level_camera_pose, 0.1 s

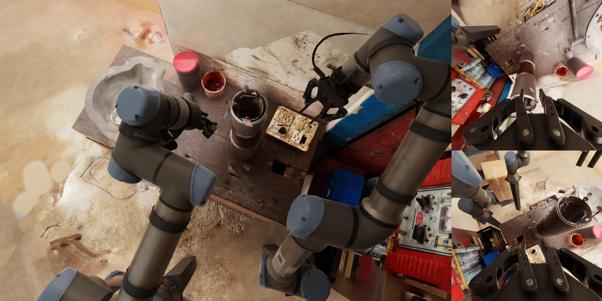R 251 710 302, -38 90 -23, -64 -7 76, 39. L -51 701 279, 38 89 25, -65 6 76, 37. Camera 1248, 0 97 26, 100 0 0
R563678326462590477436493576039 L487675320538589525435506576037

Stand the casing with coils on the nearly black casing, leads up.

R563678326463590476436493576039 L487675319538589525435506576038
